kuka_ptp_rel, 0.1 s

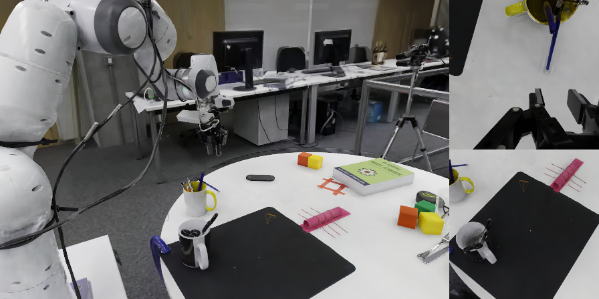R joints 18 28 17 -102 -14 131 16, 565 357 186, 7 -1 -100, -43 90 -4, 35. Camera 123 -586 615, 42 82 -37, 88 -47 -3

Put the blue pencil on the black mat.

PTP_REL {A1 0.42, A2 3.01, A3 -0.03, A4 3.89, A5 0.09, A6 -3.76, A7 -0.36}
GRIP(34.0)
